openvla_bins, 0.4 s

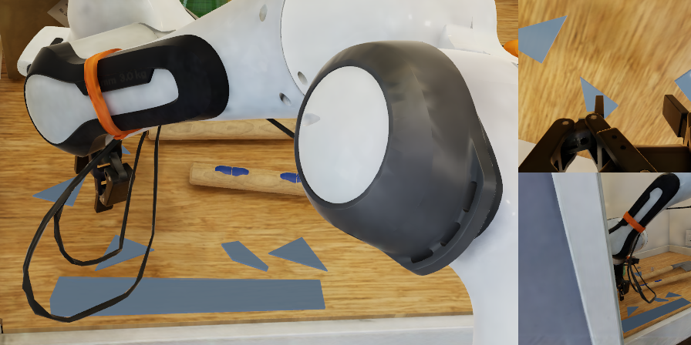R -199 16 1028, -21 64 74, 48 73 -49, 59. Camera 870, 14 -63 -77

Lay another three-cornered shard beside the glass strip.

115 129 133 129 122 121 172
